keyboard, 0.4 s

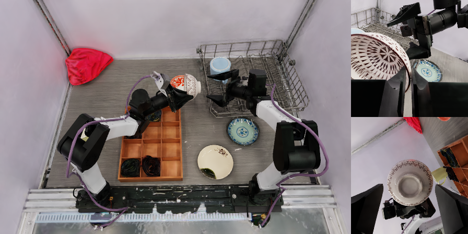R 129 756 570, -74 34 58, 0 86 -51, 80. L 38 731 512, 90 -13 40, 37 -24 -90, 4. Camera 965, -2 87 49, 100 2 0

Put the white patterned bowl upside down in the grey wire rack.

R> a18 f1 s2 L> x4
